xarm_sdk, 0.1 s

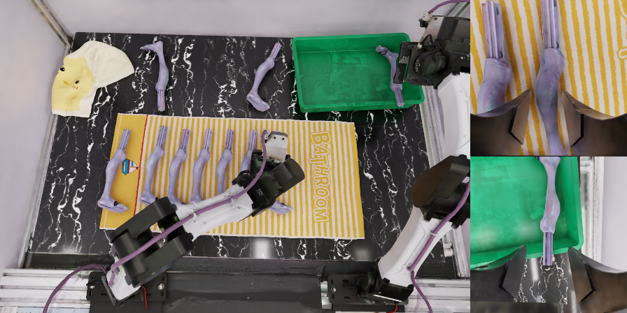R 542 -426 145, 59 -14 -79, -10 -99 11, 61. L 307 -59 26, 68 -18 -71, -18 -98 8, 46. Camera 63 40 911, 31 0 -95, 1 -100 1
right.set_servo_cartesian([542.2, -426.4, 144.8, 172.3, -36.7, -1.1])
right.set_gripper_position(597)
left.set_servo_cartesian([307.3, -59.1, 25.6, 173.4, -44.5, -5.5])
left.set_gripper_position(449)

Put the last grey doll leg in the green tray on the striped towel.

right.set_servo_cartesian([551.2, -428.0, 119.5, 170.5, -36.9, -0.6])
right.set_gripper_position(515)
left.set_servo_cartesian([299.0, -55.8, 49.7, 173.5, -44.5, -5.5])
